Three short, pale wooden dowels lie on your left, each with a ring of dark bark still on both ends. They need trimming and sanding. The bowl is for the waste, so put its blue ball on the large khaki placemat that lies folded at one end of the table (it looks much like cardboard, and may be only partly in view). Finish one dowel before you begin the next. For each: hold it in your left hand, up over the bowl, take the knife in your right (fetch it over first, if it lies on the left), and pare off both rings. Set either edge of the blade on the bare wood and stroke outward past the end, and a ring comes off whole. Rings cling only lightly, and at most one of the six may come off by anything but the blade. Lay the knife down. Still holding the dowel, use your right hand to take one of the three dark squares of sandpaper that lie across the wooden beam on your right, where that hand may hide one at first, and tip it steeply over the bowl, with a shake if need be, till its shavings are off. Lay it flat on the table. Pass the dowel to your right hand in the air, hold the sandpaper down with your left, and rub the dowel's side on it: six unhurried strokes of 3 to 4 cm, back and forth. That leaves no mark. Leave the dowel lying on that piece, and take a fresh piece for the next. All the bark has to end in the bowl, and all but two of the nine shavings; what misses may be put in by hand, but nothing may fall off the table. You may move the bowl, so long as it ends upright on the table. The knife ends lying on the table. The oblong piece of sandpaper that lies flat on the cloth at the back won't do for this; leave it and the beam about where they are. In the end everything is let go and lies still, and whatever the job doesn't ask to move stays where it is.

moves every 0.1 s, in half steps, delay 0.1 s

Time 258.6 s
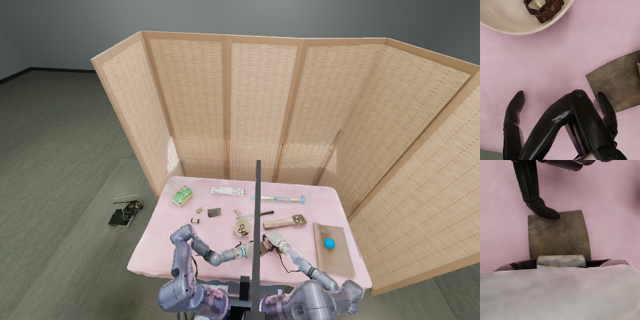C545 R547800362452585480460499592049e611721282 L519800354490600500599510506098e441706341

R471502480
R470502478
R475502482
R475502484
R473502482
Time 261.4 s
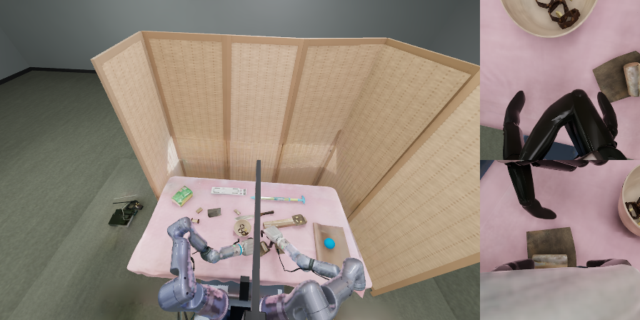C545 R543786371462591484463501593059e609703307 L510784357490599498598511517098e435694343

R497494633510514465493 L392472567506452496490
R495500635512514465494 L388484569506450496492
R491500633512514465493 L384492568504448496491
R490502631512516465495e363488575 L386488570506448496493
R491514609510514471495e375508548 L388488571508448495490
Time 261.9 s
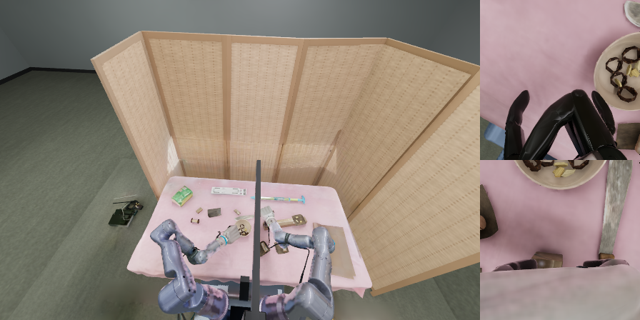C545 R543785403489599496474501597050e588698329 L483783371493600495583509555082e423692339

R492526589506508476500 L385488574508448495494
R493540545501504488500 L383488574508448495491
R493544512 L385488574508448495493
R498530498 L385488574508448495490
R500510498 L385486574508448497493
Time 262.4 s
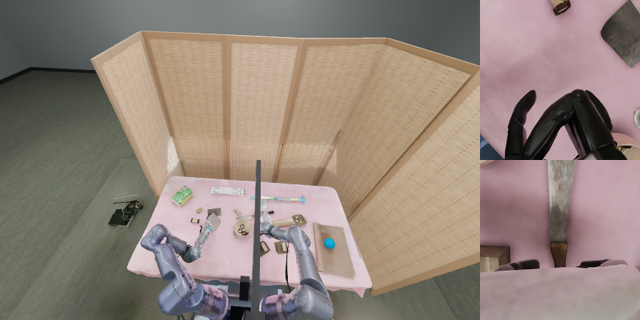C545 R542793415499600500478500598046e569703333 L450783390498600496545504589061e415692334

L386486572508450497491
L390488569506454498493
L419512551506466498495
L450534537506478498500
L487544515502492498500
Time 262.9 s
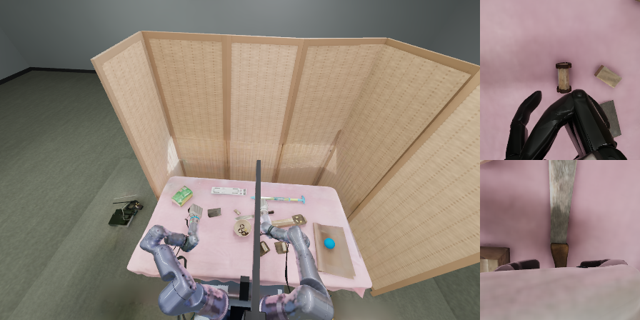C545 R542792415500600500478500598046e569704333 L428787401500600499516501599049e415693334

L501534508
L506516506
L504502506
L503492508
L504492506
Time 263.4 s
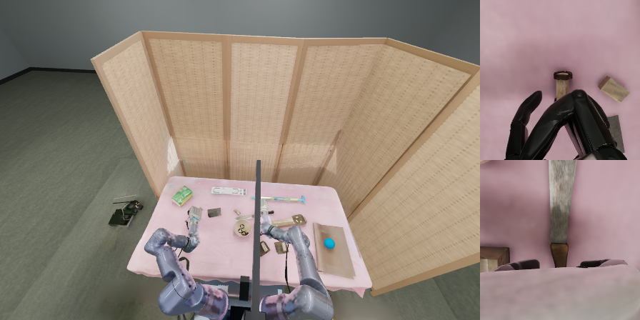C545 R542792415500600500478500598046e569704333 L428792402500600499515501599049e416699333

L506492506
L506492506
L504494504
L504496504
hold
